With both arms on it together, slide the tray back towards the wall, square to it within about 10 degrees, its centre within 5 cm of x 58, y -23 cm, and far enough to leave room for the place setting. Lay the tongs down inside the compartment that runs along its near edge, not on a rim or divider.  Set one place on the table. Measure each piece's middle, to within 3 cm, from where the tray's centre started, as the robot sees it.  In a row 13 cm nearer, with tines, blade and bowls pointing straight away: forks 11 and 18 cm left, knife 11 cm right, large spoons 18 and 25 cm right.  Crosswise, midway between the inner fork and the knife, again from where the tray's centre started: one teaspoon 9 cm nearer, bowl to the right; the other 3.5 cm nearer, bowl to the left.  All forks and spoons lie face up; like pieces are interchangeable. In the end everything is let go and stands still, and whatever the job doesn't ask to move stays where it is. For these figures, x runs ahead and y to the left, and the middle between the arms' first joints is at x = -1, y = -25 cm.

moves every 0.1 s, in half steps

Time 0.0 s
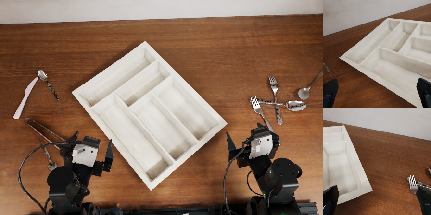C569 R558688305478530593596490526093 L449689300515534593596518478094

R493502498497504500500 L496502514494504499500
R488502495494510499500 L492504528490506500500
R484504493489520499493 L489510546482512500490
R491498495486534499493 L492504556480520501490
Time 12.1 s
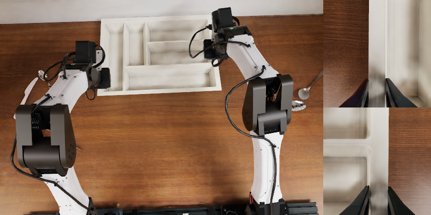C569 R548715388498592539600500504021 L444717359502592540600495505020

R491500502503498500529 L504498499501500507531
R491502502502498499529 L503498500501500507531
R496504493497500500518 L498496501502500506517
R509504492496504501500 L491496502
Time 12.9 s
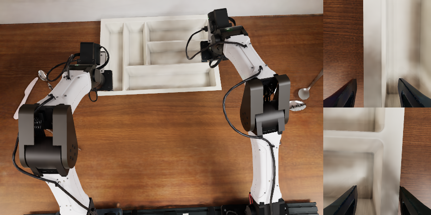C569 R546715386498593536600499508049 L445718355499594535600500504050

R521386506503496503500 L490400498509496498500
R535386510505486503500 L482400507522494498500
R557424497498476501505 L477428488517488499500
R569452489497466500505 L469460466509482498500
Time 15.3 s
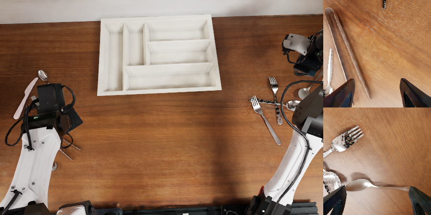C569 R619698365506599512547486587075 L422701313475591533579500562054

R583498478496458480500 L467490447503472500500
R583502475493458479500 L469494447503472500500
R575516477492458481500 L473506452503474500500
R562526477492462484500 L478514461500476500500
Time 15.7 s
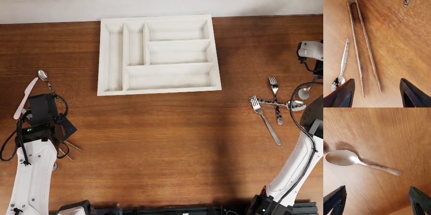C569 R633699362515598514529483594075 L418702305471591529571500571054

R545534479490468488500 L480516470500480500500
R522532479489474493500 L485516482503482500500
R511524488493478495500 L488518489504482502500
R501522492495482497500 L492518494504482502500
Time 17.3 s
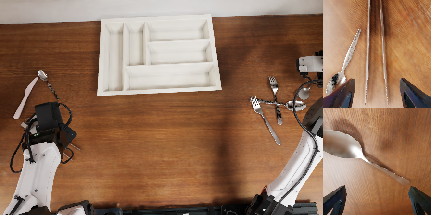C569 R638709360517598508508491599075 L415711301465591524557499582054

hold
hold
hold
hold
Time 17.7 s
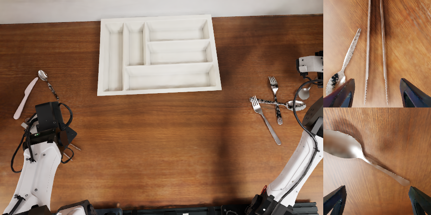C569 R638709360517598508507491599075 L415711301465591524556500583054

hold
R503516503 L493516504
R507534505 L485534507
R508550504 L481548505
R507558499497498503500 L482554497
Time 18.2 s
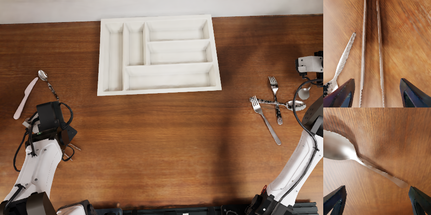C569 R639713362517598509507489599075 L414716304464590525556498583054

R502550490494498502500 L486540493
R501544489494498502500 L491532492
R505538491 L491530495
R502532490 L493524495
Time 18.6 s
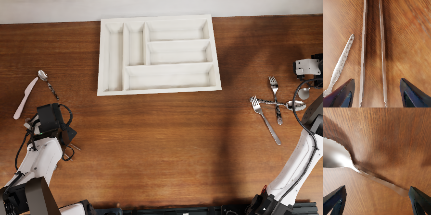C569 R639717362517598509505490599075 L412720304464590525556500583054

R503536487 L494524492
R504536489 L493522495
R504536489 L493522495
R505536488 L495524494
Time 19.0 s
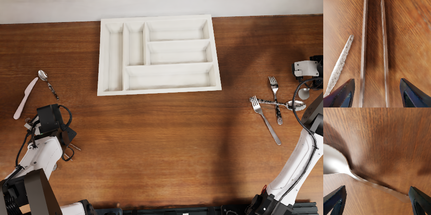C569 R640721363517598509505490599075 L411723305464590524556500583054

R505534488 L495522497
R504534489 L495524497
R503532487 L495520494
R500526487 L498516491
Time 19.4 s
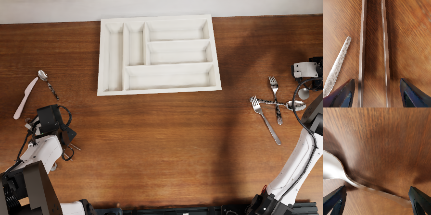C569 R640723363517598509505490599075 L410725305464590524556500583054

R500520487 L499510493
R500520487 L501508494
R500520487 L501506494
R500520487 L501506494
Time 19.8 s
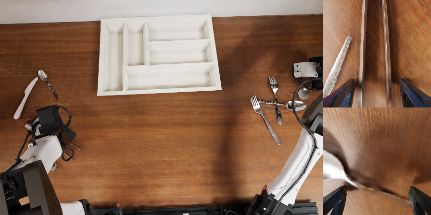C569 R640723363517598509505490599075 L410726305464590524556500583054

R500520487 L501506494
R500520487 L501506494
R500520487 L503506495
R500520487 L503506495
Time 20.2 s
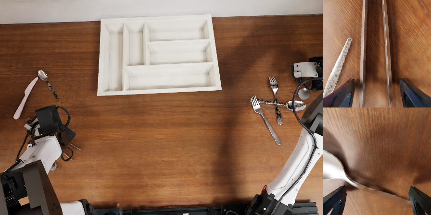C569 R640723363517598509505490599075 L409726305464590525556500583054

R500522487 L503506495
R500520487497502503460 L503506495500498497460
R500520487497502503460 L502506493500498497460
R498520486495502504460 L507506496500500497467
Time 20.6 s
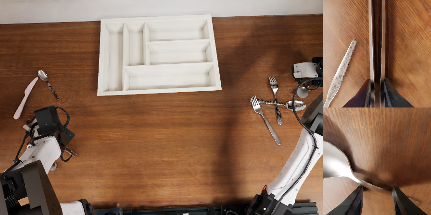C569 R641723363518598509505490599031 L408726305463590524555501583012

R500516487495502504463 L512506498499502496485
R498518486495502504475 L513506500501502494492
R496524485495502504493 L513506500501502494493
R494524484494502505494 L513506500501502494493
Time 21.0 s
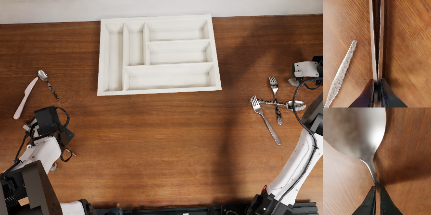C569 R641722363519598510504489599003 L408726304462590524555501583009

R495524481492502506494 L513506500
R494478487494502505500 L513462500
R492428491497502505500 L513418500
R478404492503506500500 L526396525506510498493
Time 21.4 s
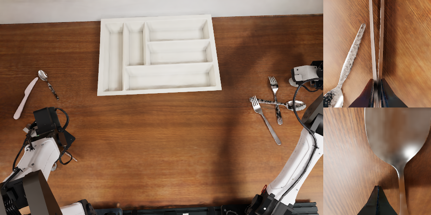C569 R639722357513599500506499600000 L412722299468593517556504582009

R500500500500500500500 L500500500500500500492
R500500500 L500500500500500500492
R501496504 L503508479490498498492
R502482509 L497484497
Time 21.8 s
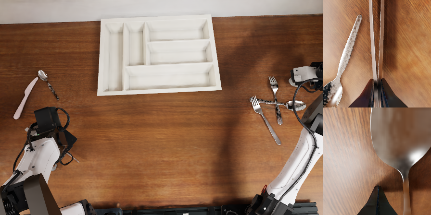C569 R638724356512599498506501600000 L413723299471594516558504582009

R505474512507498496500 L492482506
R505474512507498496500 L491482508
R503476510505500496500 L491482508
R502466509505498496514 L491452508504500505493
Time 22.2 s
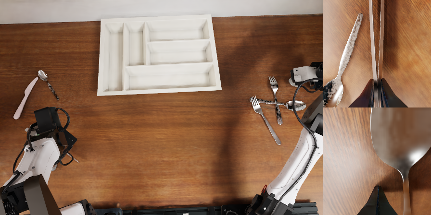C569 R638724356512599498506501600002 L414722297472595515558504581009

R505456512507498496508 L492424509504500505493
R506448513509498495500 L487404521509500508493
R507438521512498493507 L498400551516506510493
R505430525515498493510 L517406561516514510493
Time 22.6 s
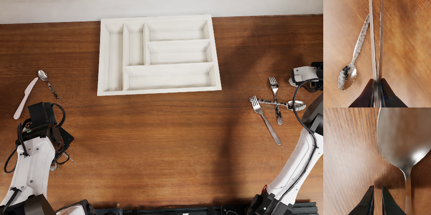C569 R638723356512599497506503600013 L416712297473595513560506580009

R505430525516500492505 L519430554514514507493
R500432534518498490508 L523434553515524508493
R494432539518498490508 L531434553514534507493
R490434545518500490511 L543434561514546507493
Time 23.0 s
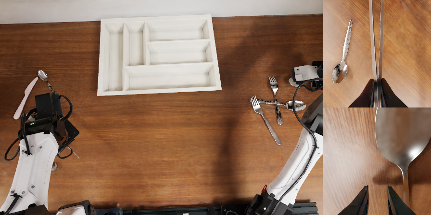C569 R638721356512599498506501600025 L421705302475595518570505571009

R488436551521500491508 L546438565515552506493
R484450552521500491506 L554450565512554505493
R482466544518500490500 L558456564512556505493
R487476534516500492500 L559464565512556505493
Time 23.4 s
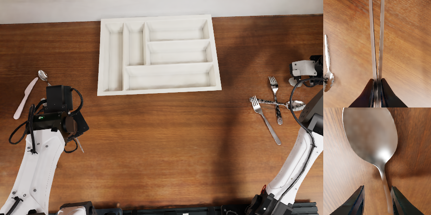C569 R636721362515599504504496600032 L430701309481594527586503550009

R488482520513502494500 L561472567511558504493
R493476516513502494500 L562478568511558504493
R496470517513502494500 L565478569510558502493
R493478514512502495500 L567478569510558502493
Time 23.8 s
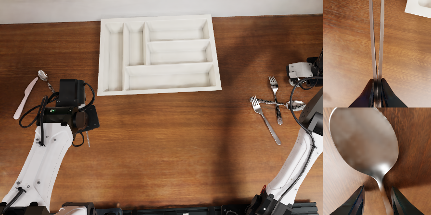C569 R636724362517598506504493600032 L439700316491594532597502524009

R493486514509502495500 L567478572511558501493
R492486512506502498500 L569478570511558501493
R492486512 L569478567511558501493
R492486512 L572478568513560500493
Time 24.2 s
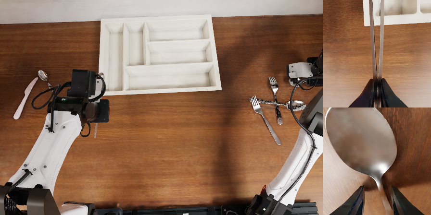C569 R636723362517598508504492600032 L449700324501594534600501496009

R492486512 L573478569513560500493
R492486512 L575478568513560500493
R492486512 L576478567512560498493
R493486511 L576478567513560497493
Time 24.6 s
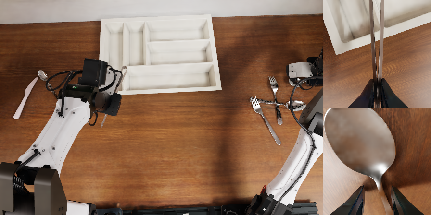C569 R636723363517598508505491599032 L458700331510594534596500472009

R493486511 L578478565513560497493
R498486507 L579480564513562497493
R503486503 L581480563510562497493
R504486502 L580482559510562497493
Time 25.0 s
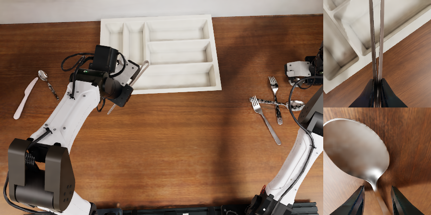C569 R635723364517598508505491599032 L469700340522593530582499443009

R504488502 L580482559510562497493
R503488500 L581482557511562494493
R503488500 L583482559511562494493
R503488500 L583484556511562494493
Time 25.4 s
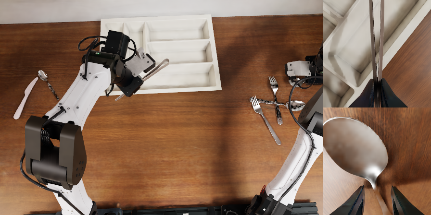C569 R635722364518598509505490599032 L479700348531593521563497422009

R503492500 L584484555511562494493
L584486555512562493493
L584488558511562491493
L583496553511562491493
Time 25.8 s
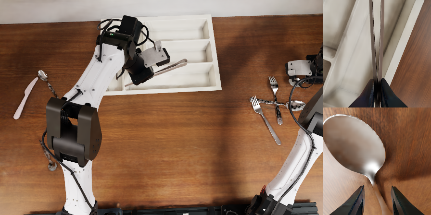C569 R635722364518598510505489599032 L490700356538592510538495408009

L583506553512562490493
L571528542511558491493
L559546534511554491493
L541560521509538492493
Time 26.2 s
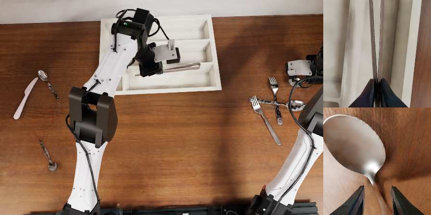C569 R635722364518598510505489599032 L498706362541591501513495401009

L529558513509524492493
L522548505508514494493
L518544493502510496493
L515540493500506497493
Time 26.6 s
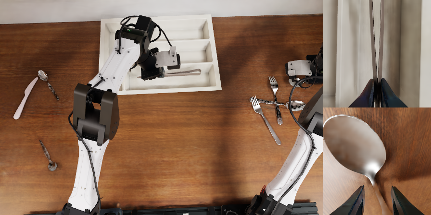C569 R635722364518598509505490599032 L499714363543590501507497400009

L516532497500506497493
L516528497
L516528497
L515534496
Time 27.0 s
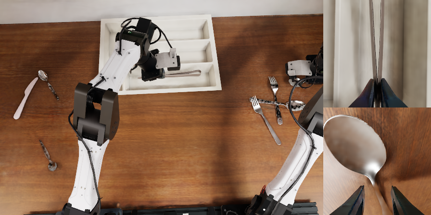C569 R635722364518598509505490599032 L499716364543590502507499400009

L515536493
L515536496
L515534496
L513530494
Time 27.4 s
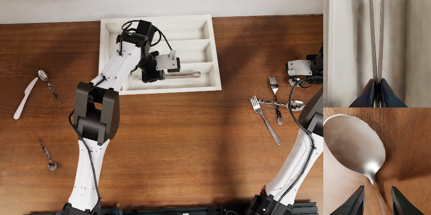C569 R635721364518598510505489599032 L499719364543590501507498400009

L515524493
L515520496
L515518496
L515518496
L515518496
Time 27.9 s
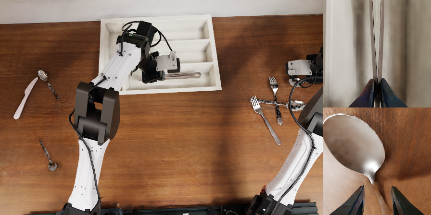C569 R635721364518598510505489599032 L499720364543590501506498400009

L513516494
L511510494
L506504498
hold
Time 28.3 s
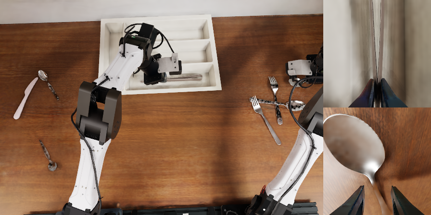C569 R635721364518598510505489599032 L501722363544590500505497400009

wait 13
R499508498 L500502500
R499514496 L503506497501500502493
R498518494497500503500 L502508496
R494524489495500504500 L502508493501500504493
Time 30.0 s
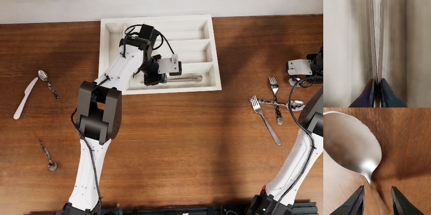C569 R635721365519598511505488599032 L501723363544590500505498400009

R491528486494500505500 L503506495
R493530485493500504500 L505502496502500506493
R493530485493500504500 L503498497
R493530485493500504500 L503494500
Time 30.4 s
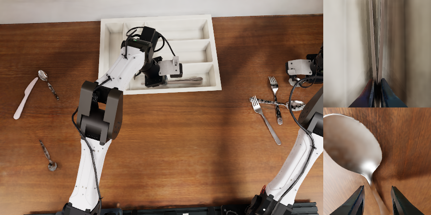C569 R635721365518598511505488599032 L502725362543590499504498400009

R493530485493500504500 L501492502
R493530485493500504500 L501492502
R494528487493500504500 L501492502
R495524488494500502500 L501492502
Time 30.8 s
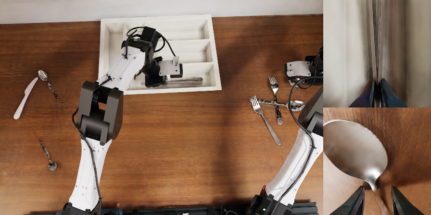C569 R635723364517598509505490599032 L502725362543590500504498400009

R496514493 L501492502
R496512493 L501492502
R496514493 L501492502
R496512493497500503467 L501492502501500502538
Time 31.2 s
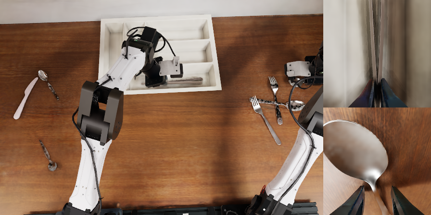C569 R635723364517598509505490599021 L502725362542591499504497400015

R496512493497500503467 L500492503501500502538
R496510495498500501489 L499494506503500500524
R499508493497502503494 L495502504
R498508491497502503494
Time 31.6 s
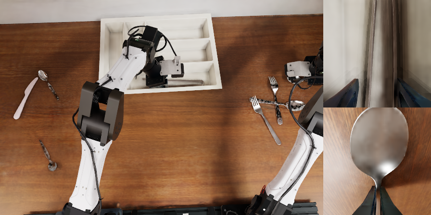C569 R635723364518598509504490599006 L502724362541591501504499400045

R496508495497500503494
R496508495
R496494495 L491480505
R497480497 L483460511
R499448498 L474430516
R504416507 L462408523505500496500
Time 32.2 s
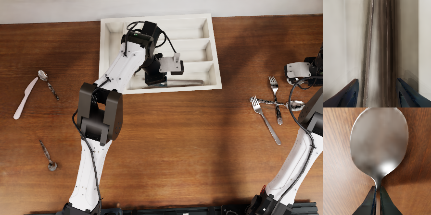C569 R633721361515599504505496600006 L500717361540592498504496400045

R490402503509506495494 L455396511506500495500
R471406493511510494494 L453390500511502494500
R453418474509520495494 L447414479510494497500
R444410474509528492494 L440426472513486497500
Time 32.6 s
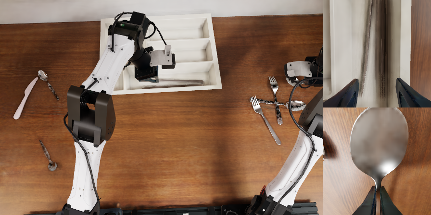C569 R628715356513599500510499600006 L493706359540592499507496400045

R443416475511534491494 L429450458508474501500
R444430471511538491494 L422474453504462505500
R448446465509540490494 L418488451499456508500
R448452465507540489494 L417488450496452511500
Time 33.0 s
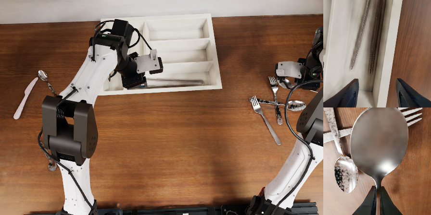C569 R617711350513599497525499597006 L482703351538592507523498403045

R448452465507540489494 L415486451498450510500
R448452465509542490494 L415486454499448511500
R448454465509542490494 L414486452499448511500
R449454467511542488494 L415488454496448511500
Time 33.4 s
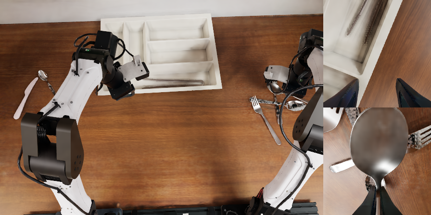C569 R606710343513599492541502591006 L470702343530594513546497411045

R449458467509542490495 L415492451496448511500
R448460465509542490495 L415494451496448511500
R448462465509542490495 L415494451496448511500
R447462464511542491495 L415492451498448510500
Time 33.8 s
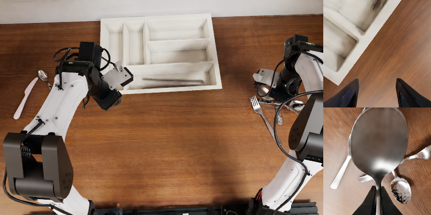C569 R596709336513599489557502582006 L458701335522596516567497426045

R447464464509542492494 L415494451498448510500
R444464464509542492494 L417496450498448510500
R444466464509542492494 L417496450495448509500
R441468463509542495494 L417498447495448509500
